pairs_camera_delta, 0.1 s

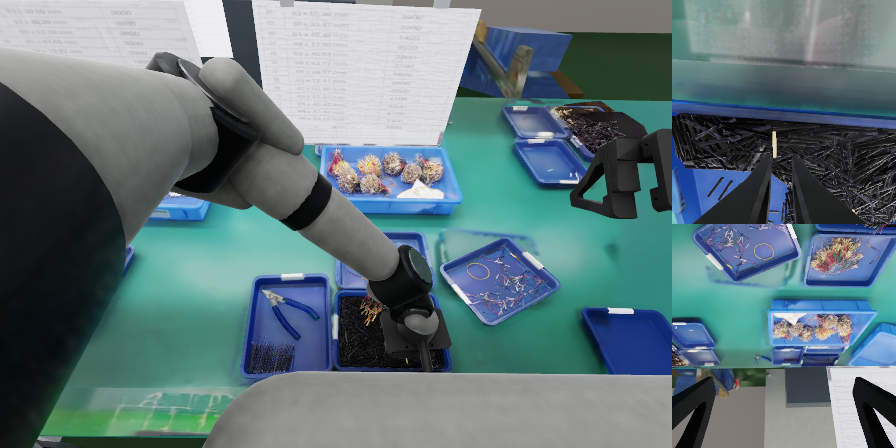R 299 -27 346, -4 17 98, -100 -1 -4, 89. L 123 229 596, -2 68 74, -100 4 -6, 13. Base. Camera 644, 1 -68 -74

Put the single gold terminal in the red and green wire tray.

R: position x=+0 y=+0 z=+0 grip=-1 | L: position x=+1 y=+1 z=+0 rotation rx=+0.0 ry=+0.4 rz=+0.1 grip=+1 | base forward=+0 left=+0 turn_left=+0.0
